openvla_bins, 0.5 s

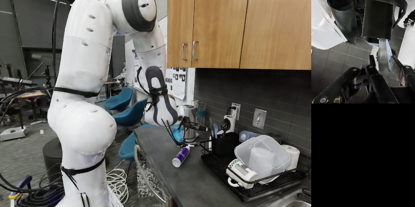R 271 136 789, 95 26 15, -16 2 99, 31. Camera 519, -1 -97 -24

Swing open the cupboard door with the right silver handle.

73 63 107 157 130 190 125
